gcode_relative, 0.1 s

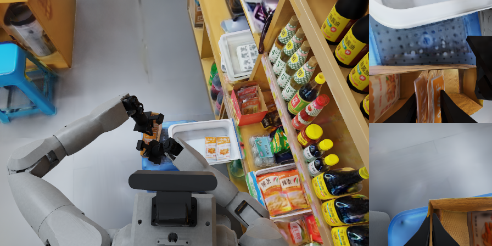R 422 178 57, 6 68 -73, 99 -12 -3, 3. L 521 152 107, -25 -34 -91, -97 14 21, 25. Camera 27 -33 1287, 42 2 -91, 1 -100 -2

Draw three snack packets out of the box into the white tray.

T1 G91 G1 X0.0 Y0.0 Z0.0 A0.0 B0.0 C0.0 S0.0
T2 G91 G1 X-0.5 Y0.2 Z3.7 A0.0 B0.0 C0.0 S20.6
